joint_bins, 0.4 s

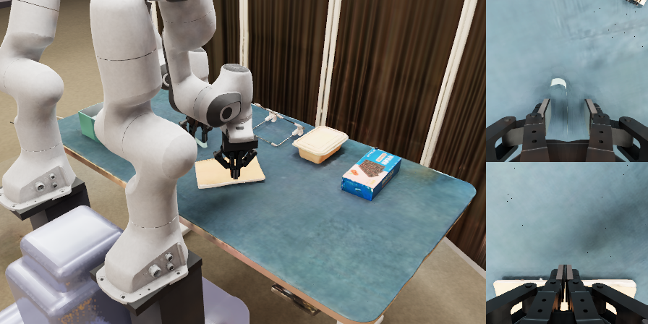R joints 0 -4 9 -168 12 166 81, 338 -199 73, 3 5 -100, -79 61 0, 1. L joints 3 25 -19 -136 21 158 27, 471 90 22, 0 0 -100, -96 28 0, 35. Camera -487 -933 807, 64 55 -53, 65 -76 0

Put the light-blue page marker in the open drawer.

129 128 127 128 128 128 128 0 128 128 128 128 128 128 128 1
